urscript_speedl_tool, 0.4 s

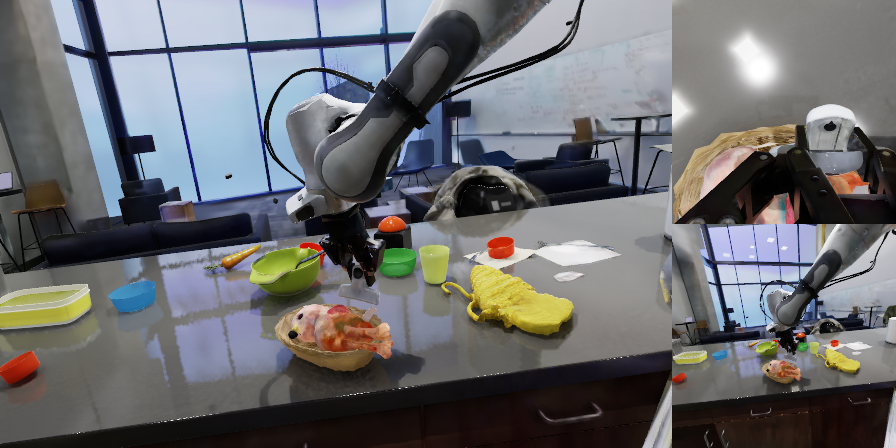R 20 292 689, 18 95 25, 80 0 -60, 32. Camera 425, -3 25 97, 99 11 0

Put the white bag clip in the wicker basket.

speedl(in_tool([-0.017, 0.001, 0.007, -0.01, 0.02, -0.05]), a=5)
rq_move(255)
